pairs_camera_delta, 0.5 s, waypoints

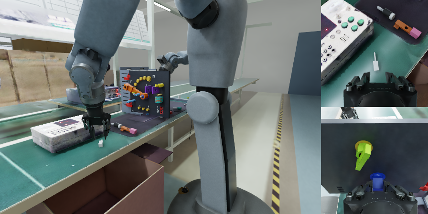R -63 -70 988, -45 81 -37, -77 -14 62, 24. L -229 116 639, -11 77 62, 99 3 13, 38. Camera 309, 0 -97 -24

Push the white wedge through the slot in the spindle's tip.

R: rotation rx=+0.0 ry=+0.0 rz=+0.0 grip=-24 | L: position x=+1 y=+7 z=-2 rotation rx=+4.7 ry=-6.3 rz=-4.1 grip=-4
